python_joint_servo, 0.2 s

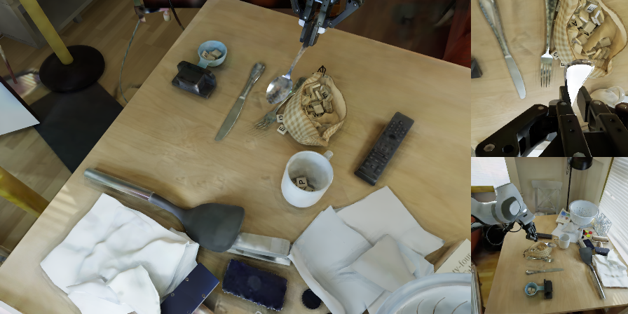R joints -32 2 49 -142 -35 152 82, 499 132 196, 26 -15 -95, 57 82 2, 15. Camera 961 -1 596, -47 0 -88, 0 100 0
arm.servo_j([-0.560, 0.042, 0.851, -2.485, -0.604, 2.655, 1.431])
arm.gripper.move(0.015)

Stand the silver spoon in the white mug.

arm.servo_j([-0.575, 0.237, 0.856, -2.222, -0.425, 2.408, 1.199])
arm.gripper.move(0.000)
